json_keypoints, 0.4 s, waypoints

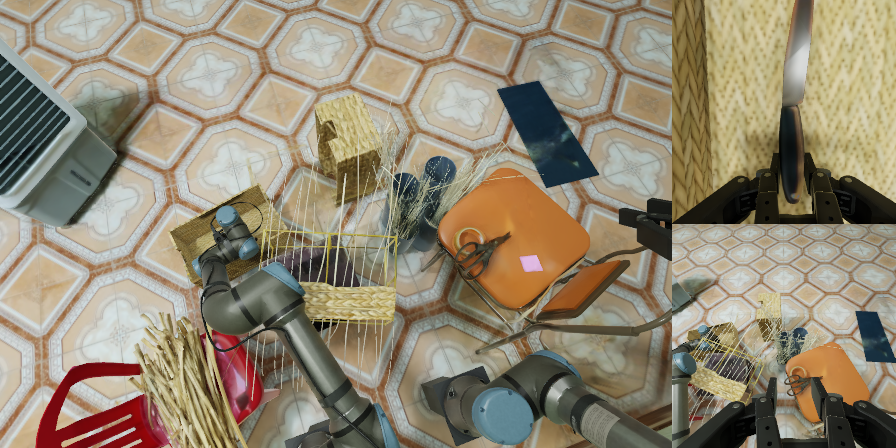R 279 -332 1067, 60 0 -80, -1 -100 0, 40. L 795 316 38, -1 4 -100, 97 24 0, 28. Camera 241 98 1487, 33 -11 -94, -32 -95 0
{"right": {"points": [207.1, -332.2, 1162.8, 279.3, -302.4, 1066.9, 279.0, -362.4, 1066.8]}, "left": {"points": [795.5, 312.0, 157.7, 817.8, 322.1, 37.8, 771.6, 310.8, 37.7]}}

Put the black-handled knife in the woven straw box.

{"right": {"points": [206.9, -332.3, 1162.9, 279.2, -302.3, 1067.0, 278.9, -362.7, 1066.9]}, "left": {"points": [794.1, 311.8, 155.8, 802.7, 318.6, 35.8, 783.1, 313.8, 35.9]}}
